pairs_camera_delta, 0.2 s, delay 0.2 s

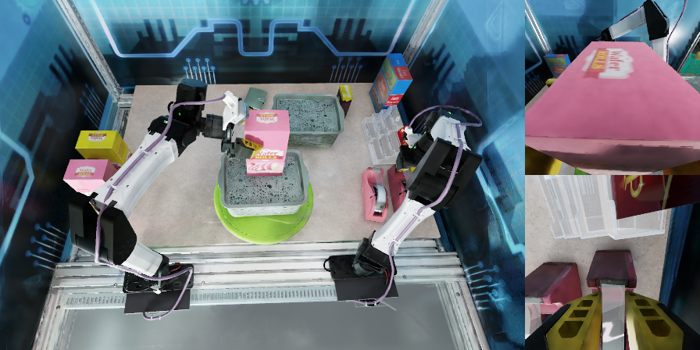R 484 -20 999, -3 48 88, 100 7 -1, 22. L -12 -104 752, 96 11 26, 3 87 -48, 82. Camera 931, 2 -48 -87

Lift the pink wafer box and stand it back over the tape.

R: position x=+2 y=-26 z=-48 grip=-22 | L: position x=+0 y=+0 z=-2 rotation rx=+0.2 ry=+0.3 rz=+0.1 grip=-1
